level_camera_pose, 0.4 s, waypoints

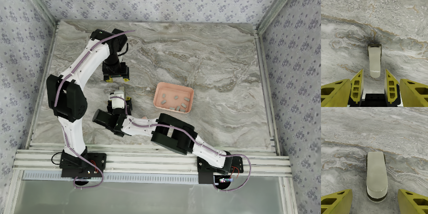R -185 882 324, -5 50 86, 100 0 5, 50. L -187 804 390, 1 99 -15, 100 0 8, 53. Camera 909, 0 95 31, 100 0 0
R454721331495550586600500505050 L453701347501599485600500508053

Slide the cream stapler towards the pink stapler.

R453724333495551586600499507046 L453701347501599485600500508052
